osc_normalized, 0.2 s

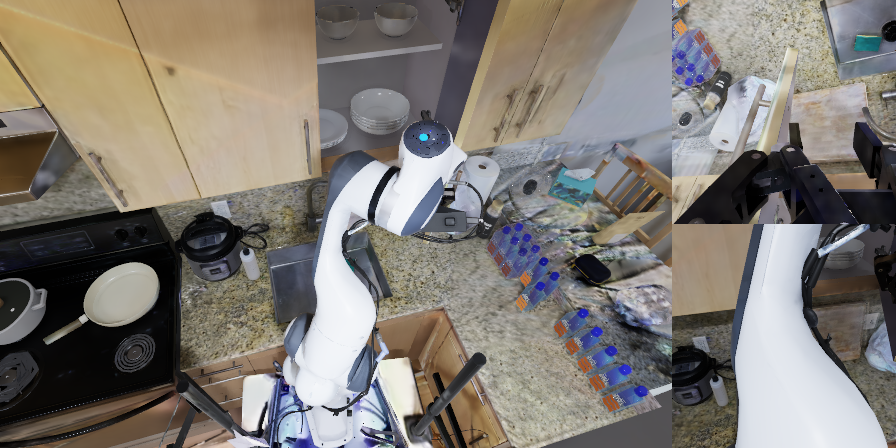R 195 -269 960, 37 -27 -89, 27 95 -18, 42. Camera -342 21 1596, 63 -10 -77, -16 -99 0

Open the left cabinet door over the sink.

[0.165, 0.321, 0.075, -0.112, -0.220, 0.000, -0.08]
